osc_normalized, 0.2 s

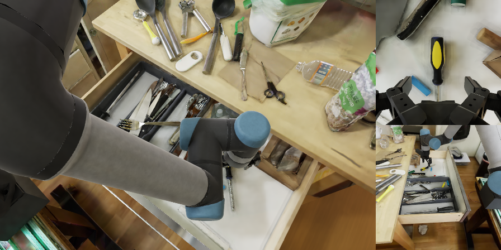R 505 -417 87, 0 0 -100, 68 -73 0, 83. Camera 241 -459 833, 35 29 -89, 65 -76 0

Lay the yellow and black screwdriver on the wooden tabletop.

[-0.013, -0.009, -0.074, 0.000, 0.000, 0.000, 0.00]
